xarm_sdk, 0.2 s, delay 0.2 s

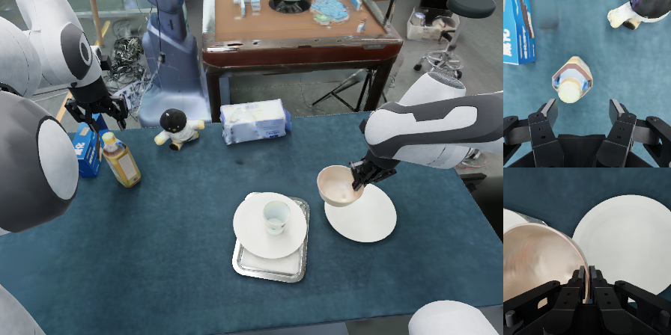R 473 -280 146, -2 24 -97, 5 -97 -24, 4. L 627 368 247, 0 -2 -100, 6 -100 2, 58. Camera 23 26 813, 62 -3 -79, -6 -100 -1
right.set_servo_cartesian([473.1, -280.4, 146.0, -166.3, 0.5, 3.3])
right.set_gripper_position(44)
left.set_servo_cartesian([626.7, 367.9, 247.5, 179.1, 0.1, 3.2])
left.set_gripper_position(581)

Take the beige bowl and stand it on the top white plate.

right.set_servo_cartesian([476.8, -360.2, 93.7, -166.1, 0.3, 3.5])
right.set_gripper_position(2)
left.set_servo_cartesian([639.8, 380.3, 247.8, 179.7, 0.0, 3.0])
left.set_gripper_position(582)
